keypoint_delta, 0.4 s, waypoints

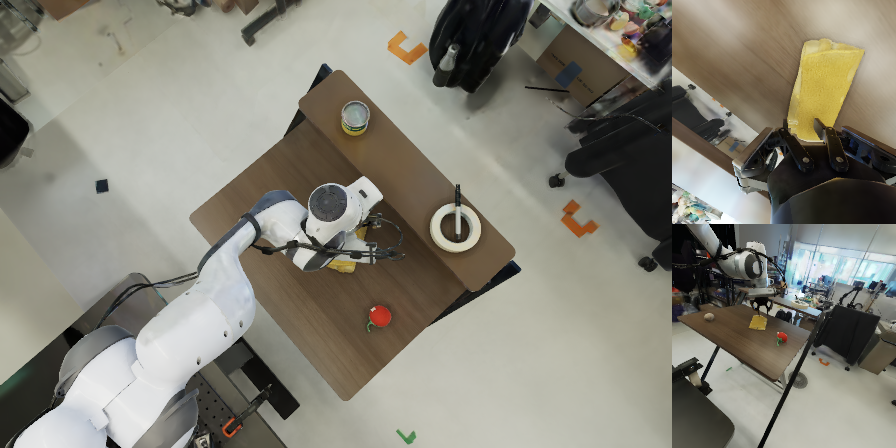R 53 1113 208, 20 98 8, -98 19 10, 51. Camera 1160, 0 98 18, 100 0 0

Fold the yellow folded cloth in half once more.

R470390472493502498502499498
